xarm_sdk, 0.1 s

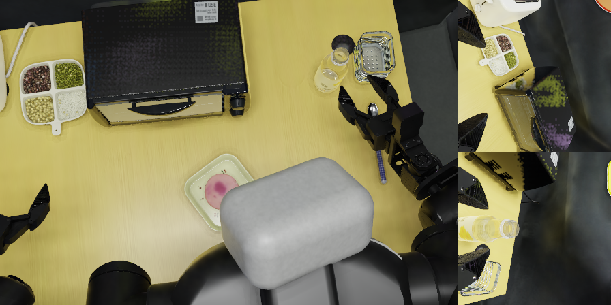R 405 -243 199, 87 23 -43, 26 -97 0, 59. L 274 445 294, 76 -31 -57, -40 -92 -4, 92. Camera 82 71 1339, 18 -2 -98, -12 -99 0
right.set_servo_cartesian([405.3, -243.4, 199.4, 179.7, -64.8, 15.2])
right.set_gripper_position(544)
left.set_servo_cartesian([273.5, 445.1, 294.4, -176.1, -55.4, -26.8])
left.set_gripper_position(850)

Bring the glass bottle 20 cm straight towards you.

right.set_servo_cartesian([435.6, -235.2, 186.9, 179.9, -65.0, 15.0])
right.set_gripper_position(549)
